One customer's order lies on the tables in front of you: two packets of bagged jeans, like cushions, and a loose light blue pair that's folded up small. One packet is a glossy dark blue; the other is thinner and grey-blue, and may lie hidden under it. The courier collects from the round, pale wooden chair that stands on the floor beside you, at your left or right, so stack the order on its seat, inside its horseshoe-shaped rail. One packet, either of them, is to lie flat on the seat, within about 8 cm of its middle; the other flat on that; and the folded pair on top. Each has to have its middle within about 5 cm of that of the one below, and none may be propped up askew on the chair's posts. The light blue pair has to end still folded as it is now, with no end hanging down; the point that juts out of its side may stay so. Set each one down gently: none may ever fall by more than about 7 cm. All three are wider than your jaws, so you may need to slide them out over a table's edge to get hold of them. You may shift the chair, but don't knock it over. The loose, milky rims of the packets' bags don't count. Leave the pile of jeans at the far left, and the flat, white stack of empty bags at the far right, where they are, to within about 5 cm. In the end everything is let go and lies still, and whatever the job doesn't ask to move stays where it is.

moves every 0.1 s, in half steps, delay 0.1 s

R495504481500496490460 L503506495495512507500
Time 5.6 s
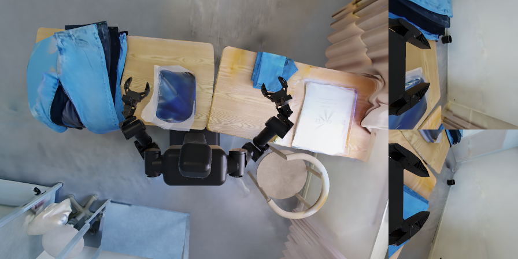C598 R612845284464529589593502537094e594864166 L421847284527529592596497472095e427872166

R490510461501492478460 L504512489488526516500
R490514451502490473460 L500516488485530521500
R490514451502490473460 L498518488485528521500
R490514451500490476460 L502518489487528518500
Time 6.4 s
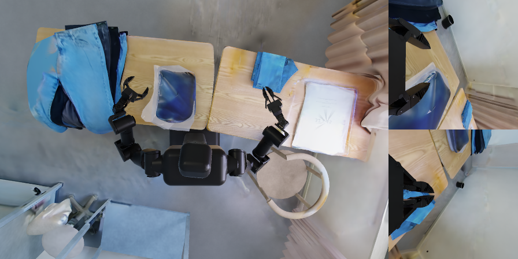C598 R607849267463539584582471550003e593862147 L423852279550553568576510436095e398858167

R490514451502490475500 L502516489487530520500
R490514451502490473500 L502516488487530518500
R490514451500490476500e496474438 L502516488487528518500
R490512451500490476500e498470438 L502516489485528519500
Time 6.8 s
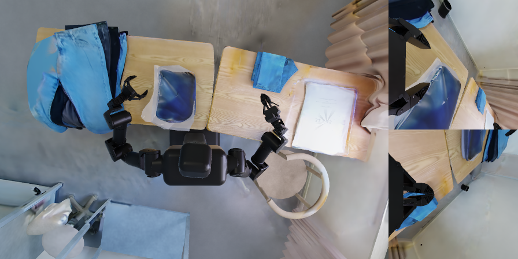C598 R604852257464545582571455555000e591860136 L424855276555566551559513420095e387847170

R490514451500492474500 L502514489485530519500
R491514453500492474500 L500514490487530518500
R491512453500490476500 L500514488487530518500
R490512451500490476500e491462443 L502514488487528518500
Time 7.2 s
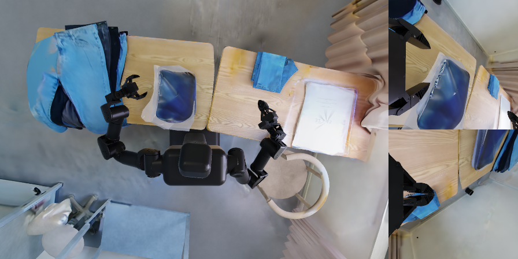C598 R602854248467550580559444559000e589855125 L425858274555577534540511409095e380837175

R490512451502490473500e492454438 L500514490487528518500
R490514449500490474500 L500518490489526518500e487454530
R490514451500490476500 L501520492490522516500e490462526
R491512453500490476500 L500526490492520513500
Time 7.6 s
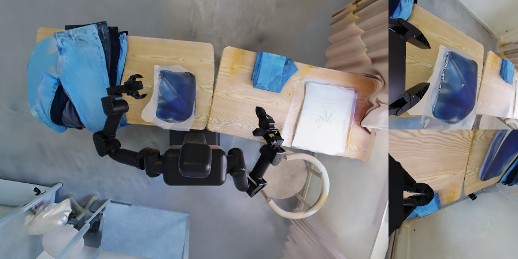C598 R599857237471555578540433562000e585847113 L425861271548587513517505402095e377827182

R493512453500492474500e487442445 L500530488492516511500
R491510453502490473500e489432443 L502534488493512509500
R488516447498488474500 L504538489495510507500
R490514451500490476500 L504546487496506503500e495490495
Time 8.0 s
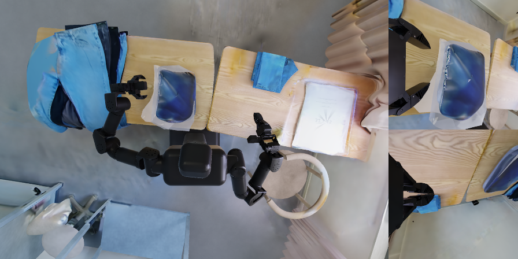C598 R597859227476559577521426564000e581837103 L426868268542590504506501400095e377826184

R491512453502492475500e473440458 L504550485498504502500e492488489
R493510457501492478500e481430458 L499548484
R491512457497492480500 L504544485
R493508469499494484500 L502536489
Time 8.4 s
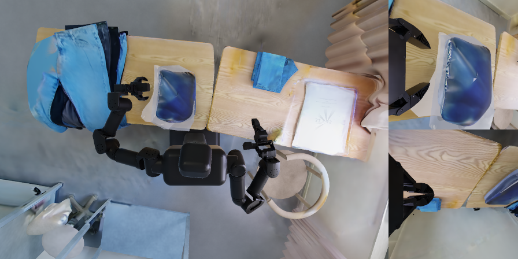C598 R595862218482562576504423564000e576827096 L427877266541591502504501400095e376825183

R496502485501496492500e501454482 L499520494
R498500488501498494500e509442482 L499516494
R495508481496496490500 L499518496
R495506483499496492500 L499518494
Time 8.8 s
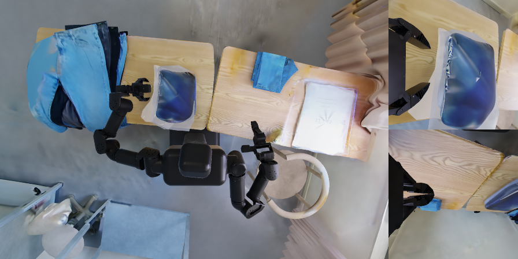C598 R594862214484563576496423564000e574819093 L427881265541591502503500400095e376826182

R498502488501498494500e500458490 L499516496
R498502488501498494500e506448489 L499516496
R494506485497496494500 L499516496
R494504487499496494500 L501516494
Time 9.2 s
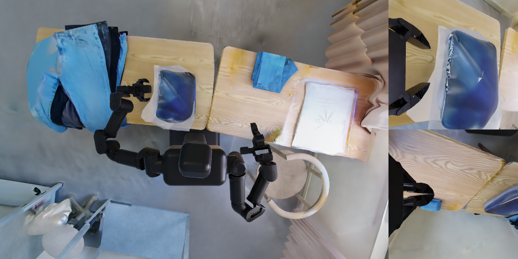C598 R594863212486564576491423563000e573812091 L427884264541591502503500400095e376827181

R499500492e503460493 L499512496
Re510462496 L500506498
R497504496
hold
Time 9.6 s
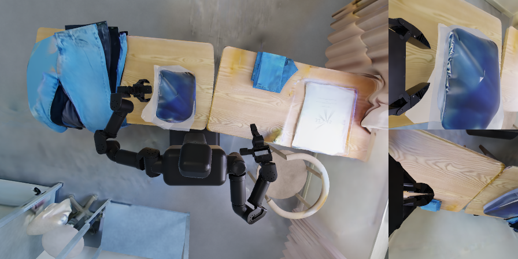C598 R594863210486564576489423563000e574807090 L428886263541591502503500400095e376827180

hold
hold
hold
L502506500
L504512501
